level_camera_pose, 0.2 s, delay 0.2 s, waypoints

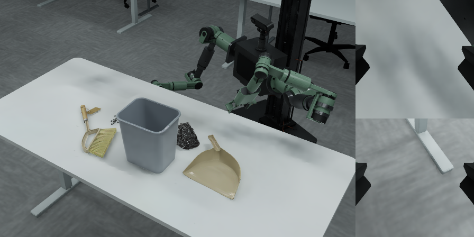R -335 1776 2321, -65 66 -37, -49 1 87, 75. L 287 1228 1744, -18 87 46, 92 -1 38, 75. Base. Head 0 17. Camera 1357, 0 59 81, 100 0 0
R416944830435566463451501587075 L572807686482587546592499538075 B500500500 E500500

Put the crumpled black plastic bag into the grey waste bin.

R416944830435567463451501587075 L572807686482588544593500538075 B517509477
